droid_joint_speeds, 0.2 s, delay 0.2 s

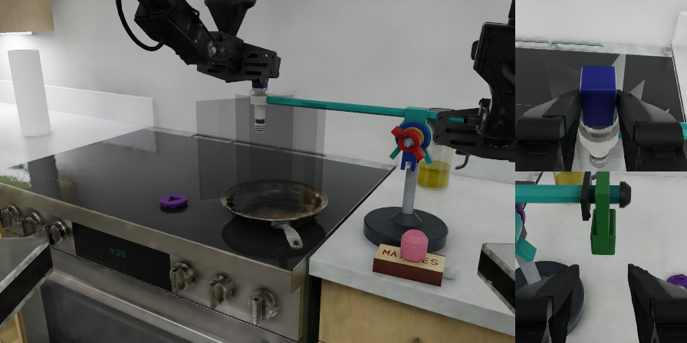R joints 13 17 66 38 -66 -3, 354 -331 212, 86 -38 -34, -40 -91 -1, 36. L joints -28 33 5 -2 -25 4, 584 5 284, 87 -43 -26, -44 -90 0, 24. Camera -290 7 397, 94 0 -33, 0 -100 0

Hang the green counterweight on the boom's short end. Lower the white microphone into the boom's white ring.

[0.00, 0.00, 0.00, 0.00, 0.00, 0.00, 0.53, 0.00, 0.01, 0.00, 0.00, 0.00, 0.00, 0.86]
